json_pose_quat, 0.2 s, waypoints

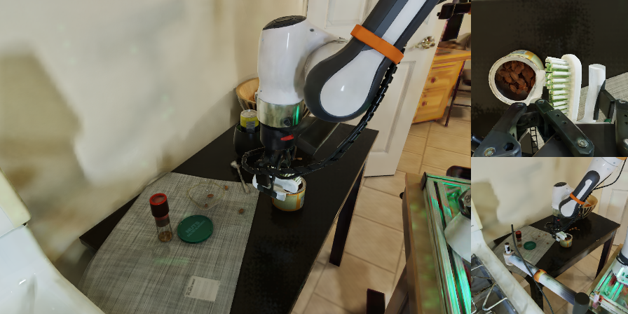R 432 72 116, 1 -3 -100, 21 98 -3, 62. Camera 281 588 537, 37 -75 -54, -91 -41 -4
{"arm": {"position": [0.432, 0.072, 0.116], "rotation": [0.007, 0.103, 0.995, -0.015], "gripper": 0.062}}

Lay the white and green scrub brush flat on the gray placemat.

{"arm": {"position": [0.461, 0.107, 0.115], "rotation": [-0.005, 0.107, 0.994, -0.023], "gripper": 0.040}}
